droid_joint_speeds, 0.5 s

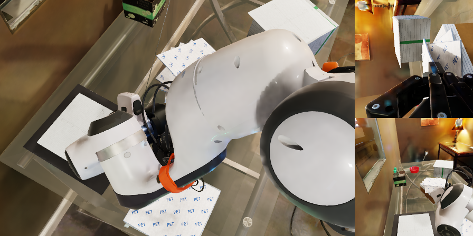R joints -10 42 49 -127 -103 77 65, 542 101 131, 58 -78 -24, -14 19 -97, 3. Camera 151 201 801, 45 -6 -89, -3 -100 6

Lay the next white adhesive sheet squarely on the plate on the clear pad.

[-0.10, -0.18, 0.11, -0.05, 0.08, 0.06, -0.10, 1.00]
